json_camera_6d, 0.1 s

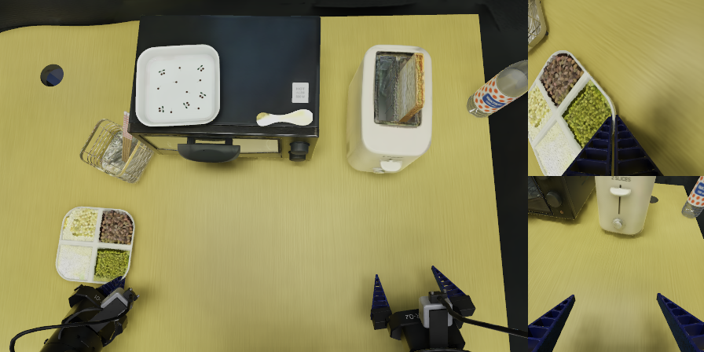R 266 186 703, -8 -69 72, 98 -17 -6, 103. L -310 225 813, 17 -46 87, 63 73 27, 6. Camera 844, -5 -18 -98
{"right": {"position": [0.266, 0.186, 0.703], "rotation": [-0.159, -0.703, -0.693, 0.984, -0.167, -0.056], "gripper": 0.103}, "left": {"position": [-0.310, 0.225, 0.813], "rotation": [0.757, -0.502, -0.418, 0.630, 0.730, 0.266], "gripper": 0.006}}

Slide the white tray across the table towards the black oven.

{"right": {"position": [0.266, 0.186, 0.703], "rotation": [-0.159, -0.703, -0.693, 0.984, -0.167, -0.056], "gripper": 0.103}, "left": {"position": [-0.289, 0.243, 0.808], "rotation": [0.772, -0.475, -0.423, 0.606, 0.750, 0.264], "gripper": 0.000}}
